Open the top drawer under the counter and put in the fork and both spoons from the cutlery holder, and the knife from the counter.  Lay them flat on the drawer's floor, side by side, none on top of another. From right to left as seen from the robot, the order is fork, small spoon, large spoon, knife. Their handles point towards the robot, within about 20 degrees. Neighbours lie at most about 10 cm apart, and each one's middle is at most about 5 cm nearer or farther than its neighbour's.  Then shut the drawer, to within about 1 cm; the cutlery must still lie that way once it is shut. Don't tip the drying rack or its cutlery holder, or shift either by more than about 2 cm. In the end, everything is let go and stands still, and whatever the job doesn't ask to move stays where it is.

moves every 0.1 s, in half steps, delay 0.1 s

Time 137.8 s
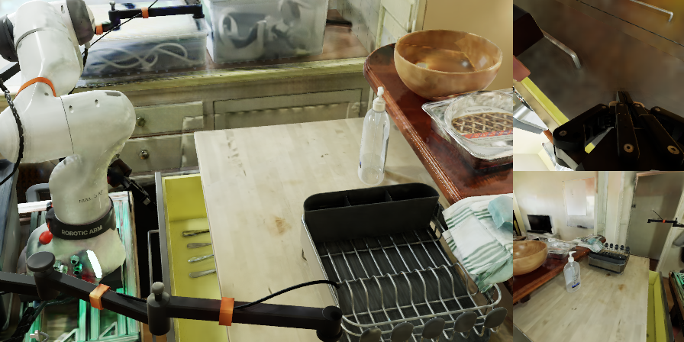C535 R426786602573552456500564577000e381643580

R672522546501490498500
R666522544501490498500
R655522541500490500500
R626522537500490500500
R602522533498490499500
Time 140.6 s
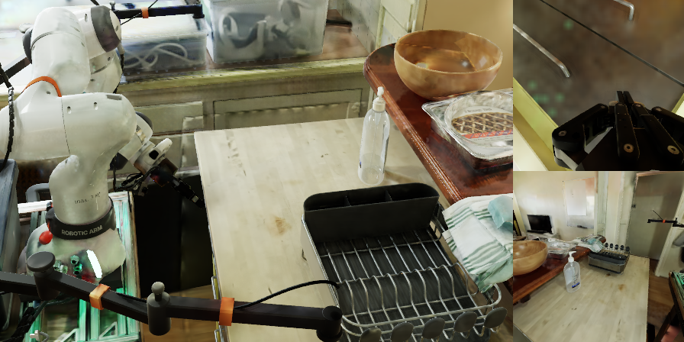C535 R456791611576552462495563577007e392648584

R377382458500508500527
R394372455499510502540
R411370452499510502537
R431354452499510502540
R446340451499510502540
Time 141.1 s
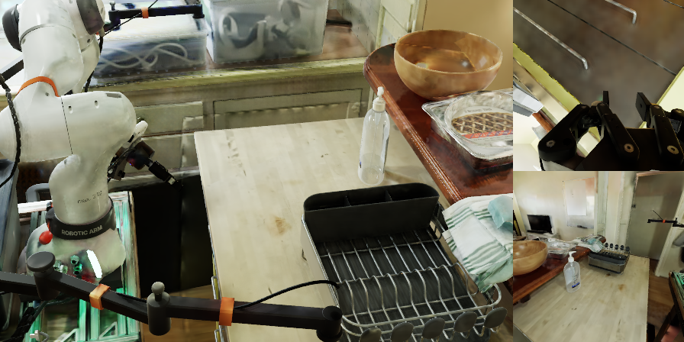C535 R442775613577552463495563578043e386635580

R450350449498508503538
R452364447496508505529
R456404445495506504520
R460438446495506504511
R463464446495506504500
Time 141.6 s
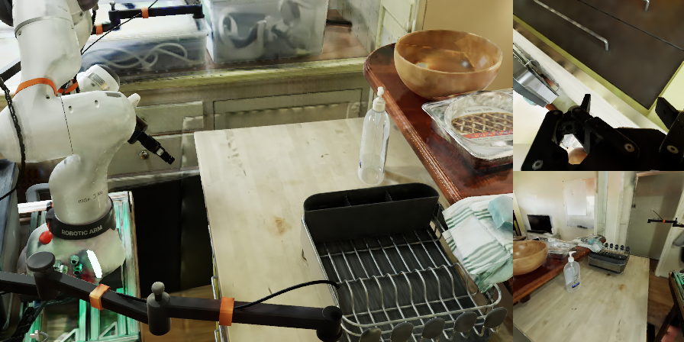C535 R439755614577552462497562579085e387620573

R466476448495504504500
R466480451495504504500
R464478454495504504500
R468478462496504502500
R478480472
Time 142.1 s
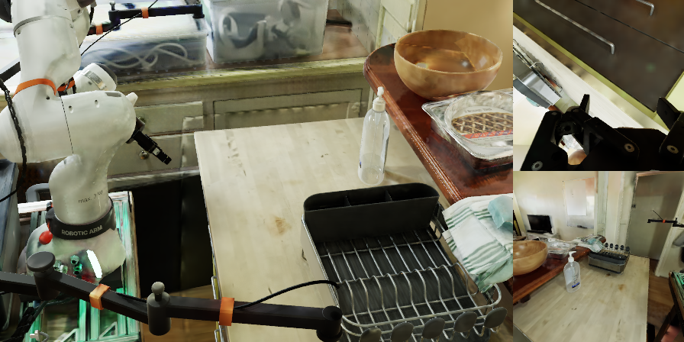C535 R436753610576552461497563578086e387617572

R490488483
R500496493
R504502498
R506506502
R505506504
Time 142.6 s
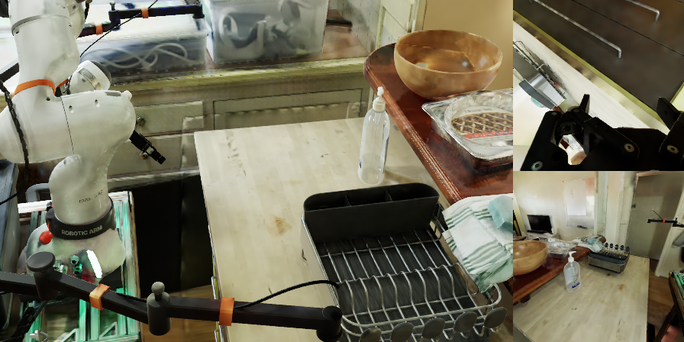C535 R434751606575552460497564577086e386614569

R505506504
R505506504
R504506505
R504506505
R501506506
R500506507
